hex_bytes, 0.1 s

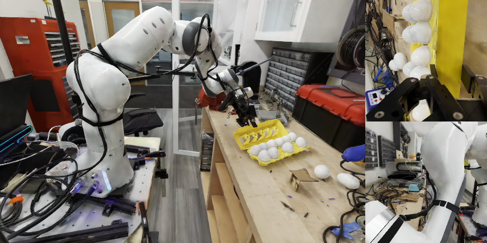R 349 398 764, 27 52 -81, -21 85 48, 38. Camera 467, 1 44 90, 100 -2 0

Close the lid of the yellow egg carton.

800800800800800800BAB
